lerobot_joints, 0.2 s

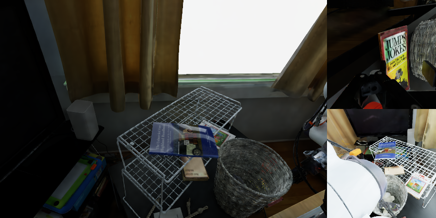R joints -46 78 -18 -86 44 106 -88, 238 -322 77, 0 76 -65, 10 65 75, 59. Camera 26 450 871, 73 -30 -61, -34 -94 5
{"j1.pos": -46.3, "j2.pos": 78.2, "j3.pos": -18.3, "j4.pos": -85.6, "j5.pos": 43.7, "j6.pos": 106.3, "j7.pos": -87.8, "grip.pos": 67}

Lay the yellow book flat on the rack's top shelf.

{"j1.pos": -59.4, "j2.pos": 87.0, "j3.pos": -14.8, "j4.pos": -76.0, "j5.pos": 46.0, "j6.pos": 99.6, "j7.pos": -87.6, "grip.pos": 68}
